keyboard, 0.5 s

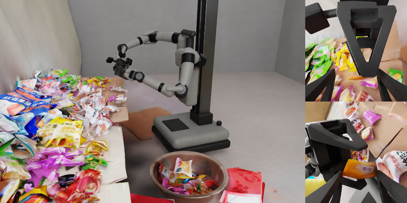R -235 476 1925, 14 43 -89, -59 76 28, 49. L -243 472 1909, -49 17 85, 79 51 36, 59. Camera 613, 0 34 94, 100 0 0

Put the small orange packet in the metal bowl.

R> r1 x4 L> a1 f1 w1 x17
